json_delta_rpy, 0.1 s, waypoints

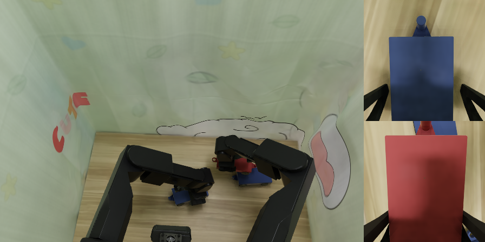R 460 -222 100, -3 -33 -94, -99 10 -1, 72. L 340 -39 38, -11 37 -92, 95 31 2, 99. Camera 10 -37 1319, 47 3 -88, 5 -100 -1

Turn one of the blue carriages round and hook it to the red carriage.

{"right": {"position": {"x": -0.1, "y": 0.1, "z": 0.0}, "rotation": {"roll": 0.0, "pitch": 0.2, "yaw": -0.8}, "grip": 0.50}, "left": {"position": {"x": -0.1, "y": 2.0, "z": -6.0}, "rotation": {"roll": -0.5, "pitch": 1.1, "yaw": 0.7}, "grip": 0.96}}
